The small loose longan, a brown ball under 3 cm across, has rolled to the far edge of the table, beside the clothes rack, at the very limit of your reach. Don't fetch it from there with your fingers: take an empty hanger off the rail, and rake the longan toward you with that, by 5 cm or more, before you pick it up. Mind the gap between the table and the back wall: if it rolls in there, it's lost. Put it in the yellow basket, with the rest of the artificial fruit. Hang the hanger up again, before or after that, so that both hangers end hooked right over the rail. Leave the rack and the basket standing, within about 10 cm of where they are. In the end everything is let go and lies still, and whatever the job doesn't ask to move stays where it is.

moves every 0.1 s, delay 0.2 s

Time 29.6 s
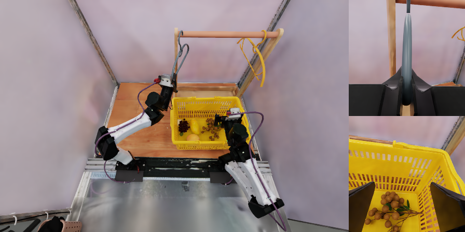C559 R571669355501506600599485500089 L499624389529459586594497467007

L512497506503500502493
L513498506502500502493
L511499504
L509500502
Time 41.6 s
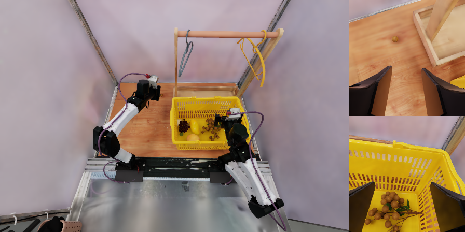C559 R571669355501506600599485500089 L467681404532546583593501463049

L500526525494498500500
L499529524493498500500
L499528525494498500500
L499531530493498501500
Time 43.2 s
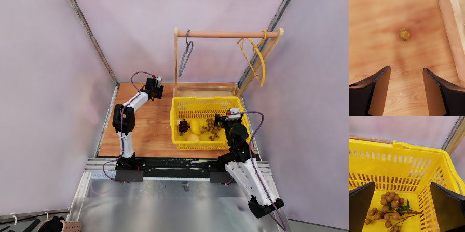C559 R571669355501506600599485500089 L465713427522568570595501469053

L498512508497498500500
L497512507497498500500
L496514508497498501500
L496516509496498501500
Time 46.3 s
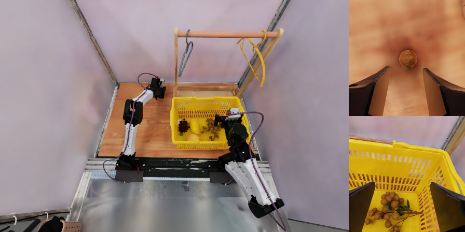C559 R571669355501506600599485500089 L467733441520573565596500471053

L506504509502500500496
L506505509
L505505508
L504504505501500500495
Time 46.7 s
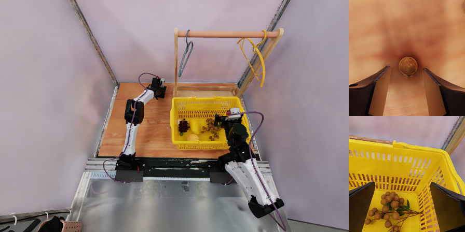C559 R571669355501506600599485500089 L468734443520573566596500471052

L503503502501500500495
L503501501
L503501500
L504500501
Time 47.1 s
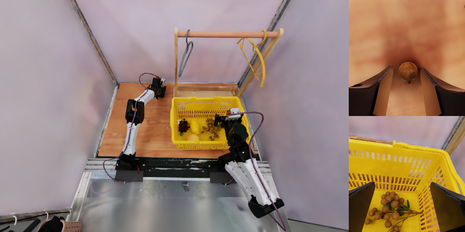C559 R571669355501506600599485500089 L468735445520572566596500471046

L503501501
L503500501
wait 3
L501502499
L500502499499500500492
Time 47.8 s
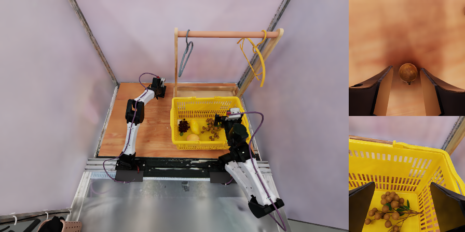C559 R571669355501506600599485500089 L468735445520572567596500471046

L501503498499500500492
L500503498499500500494
L500503498
L500503498
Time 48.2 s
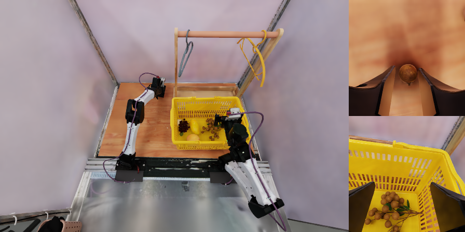C559 R571669355501506600599485500089 L468735446520571567596500471038

L500503498
L500503498499500500479
L500503498499500500479
L500503498499500500485
L500503498499500501492
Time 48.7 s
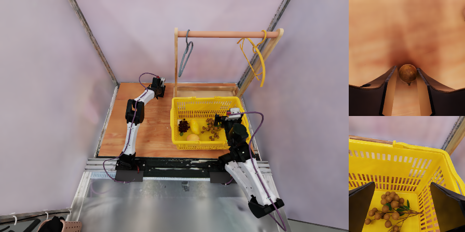C559 R571669355501506600599485500089 L468735446520571567596500471030

L500503498499500501492
L500503498499500501492
L500503498
L500503498
L500503498
L500502498
L500502498
L500502498
L500502498
L500502498
L500502498
L500502498
L500502498
L499502499
L500502499
R504497500500501500500 L499496497
R508494500500503500500 L498489496
R514489500500505500500 L497476491
R519483499500507500500 L496462487
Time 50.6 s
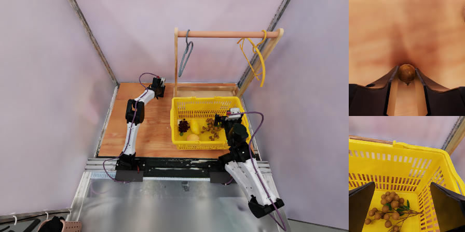C559 R571669355501506600599485500089 L469735446520571567596500471027

R518482499500506500500 L495456485
R517483499500506500500 L495445481502502499490
R515486500499505500500 L495433481505502498490
R516486500498505500500 L495424481508502497490
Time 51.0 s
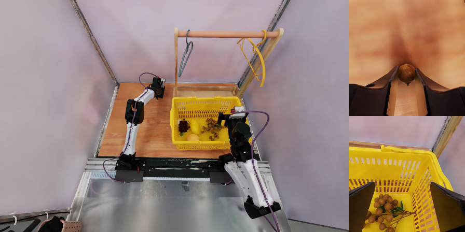C559 R577665355509504600599485492089 L468734441519576563596500471027

R511489500498503500500 L498429492510502497490
R511489500499503500500 L499431490511502496490
R510490499499503500500 L498437485510503497490
R514487499499505500500 L497439476508504497490
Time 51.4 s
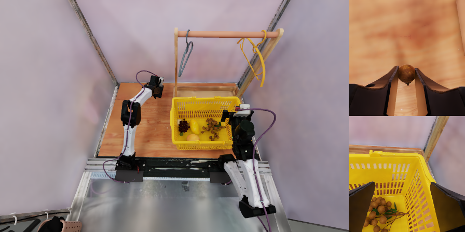C559 R582661355515505599598485485089 L466723434518576562596500471027

R511488500499504500500 L499442484508504497490
R508490500 L500435486510504497490
R506493500499502500500 L499435484510504497490
R507492499 L498436476509504497490
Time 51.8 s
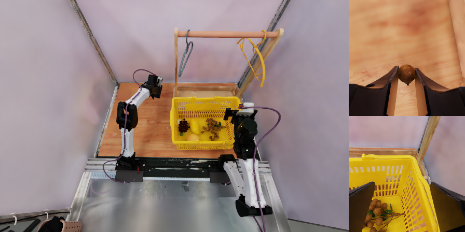C559 R586658355520505598597485481089 L464715427520576561595500469027

R505492500 L498444481508504497490
R504494500 L498441480509504497490
R501496500 L498442479509504497490
R499497500 L496442473508504497490
